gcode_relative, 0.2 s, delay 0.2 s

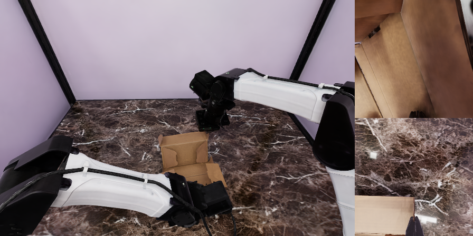R 391 -103 110, 30 7 -95, 17 -99 -2, 0. L 194 -36 14, 59 -12 -80, -77 19 -61, 0. Camera -87 1 580, 76 0 -65, 0 -100 -1

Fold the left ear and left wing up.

T1 G91 G1 X3.3 Y0.7 Z-2.5 A0.0 B-0.1 C0.0 S0.0
T2 G91 G1 X-0.5 Y0.1 Z0.0
